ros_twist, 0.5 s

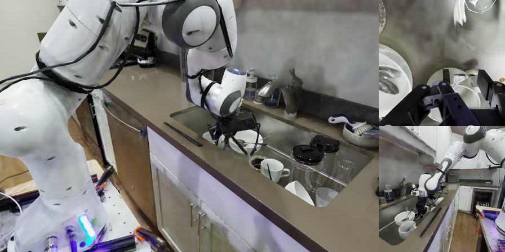R 604 86 -73, 8 22 -97, -94 35 1, 41. Camera -17 -506 467, 53 70 -48, 79 -61 -1

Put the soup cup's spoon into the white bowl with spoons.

twist: {linear: {x: 0.000, y: 0.000, z: 0.001}, angular: {x: 0.00, y: 0.01, z: 0.01}}
gripper: {position: 0.001}
